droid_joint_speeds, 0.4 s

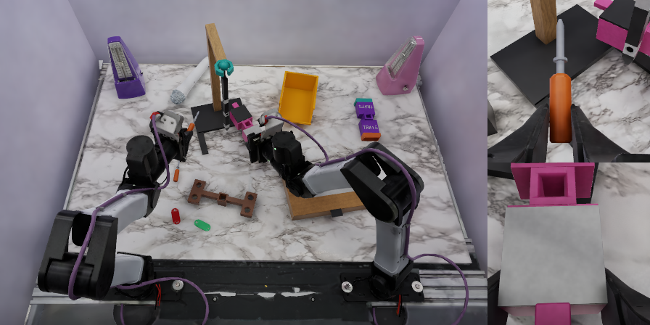R joints 42 113 51 47 13 3, 406 12 63, 85 45 -28, 47 -88 -1, 50. L joints -8 73 23 46 17 1, 368 201 156, 89 -43 -10, -44 -90 0, 13. Camera -175 60 936, 50 -1 -87, 0 -100 1

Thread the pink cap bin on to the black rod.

[0.15, 0.09, 0.09, -0.03, 0.19, 0.08, 0.54, 0.00, 0.00, 0.00, 0.00, 0.00, 0.00, 1.00]
